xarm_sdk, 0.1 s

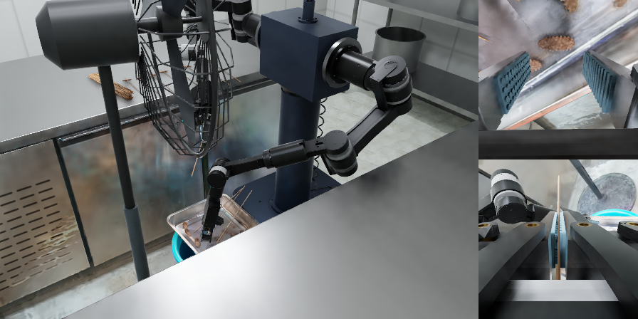R 417 -30 741, 40 68 -61, 31 -73 -61, 1. L 506 87 380, 21 -11 -97, 52 86 2, 50. Camera 1024 1099 1522, -46 -69 -56, -83 56 0
right.set_servo_cartesian([416.7, -29.6, 741.1, -134.9, -30.1, -3.9])
right.set_gripper_position(15)
left.set_servo_cartesian([506.0, 86.7, 379.9, 179.0, 13.4, 148.6])
left.set_gripper_position(508)

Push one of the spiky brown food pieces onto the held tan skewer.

right.set_servo_cartesian([416.9, -29.7, 741.1, -134.9, -30.0, -3.8])
right.set_gripper_position(0)
left.set_servo_cartesian([505.9, 86.3, 378.1, 179.0, 13.4, 148.7])
left.set_gripper_position(522)
